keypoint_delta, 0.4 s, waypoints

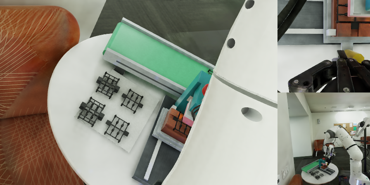R 471 639 502, -18 97 17, 32 -10 94, 0. Camera 702, 30 69 66, 92 -40 0

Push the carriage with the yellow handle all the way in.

R492472477501500504498501496
